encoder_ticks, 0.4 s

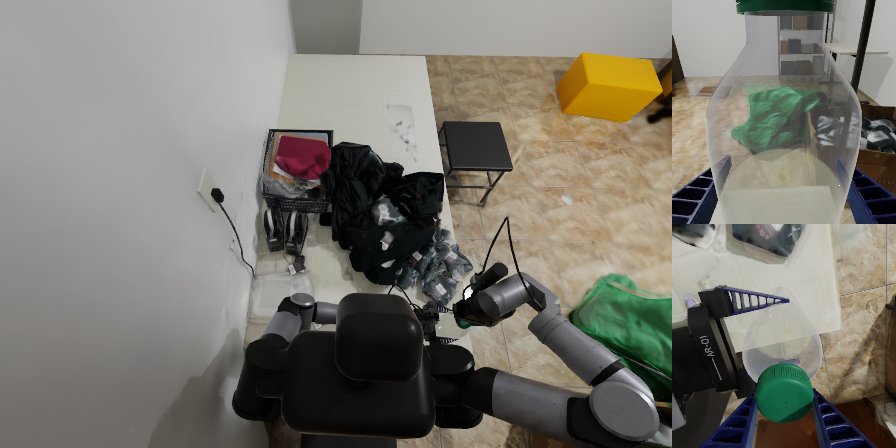R joints -51 -137 46 -142 -122 65 -51, 160 -348 281, 0 -1 -100, -20 -98 1, 42. L joints -51 3 -82 -79 39 -5 90, 163 -356 167, -5 -100 -6, -100 5 0, 86. Camera 8 45 1252, 44 2 -90, 3 -100 0
1471,485,2568,430,663,2791,1463,42,1469,2083,1111,1153,2495,1992,3077,86

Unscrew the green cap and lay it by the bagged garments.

1412,506,2564,429,664,2853,1211,36,1469,2083,1111,1153,2495,1992,3077,45
